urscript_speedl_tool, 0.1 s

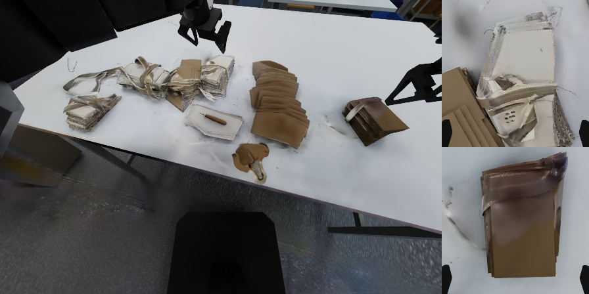R 451 231 263, -2 97 25, 100 -1 9, 99. L -38 228 510, 19 91 37, 88 0 -47, 99. Base. Camera 355, 0 87 50, 100 0 0

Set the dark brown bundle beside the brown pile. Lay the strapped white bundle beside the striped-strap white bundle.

speedl(in_tool([-0.011, 0.019, -0.009, 0.02, 0.04, 0.07]), a=5) # right
rq_move(0) # right
speedl(in_tool([0.017, 0.012, 0.009, 0.00, 0.00, 0.00]), a=5) # left
rq_move(1) # left
set_base([0.000, 0.000, 0.00])
